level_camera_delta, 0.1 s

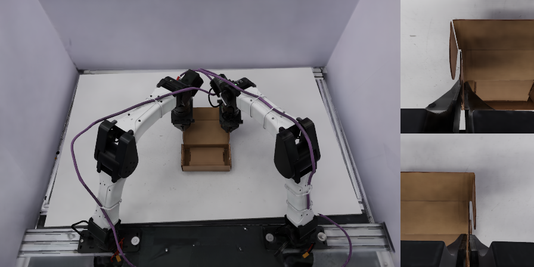R 92 859 547, 2 96 28, 100 -2 -1, 1. L -74 857 553, 0 96 29, 100 0 0, 1. Camera 969, -1 85 52, 100 1 0

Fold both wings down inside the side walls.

R500500500500500500499 L496500500500500501499
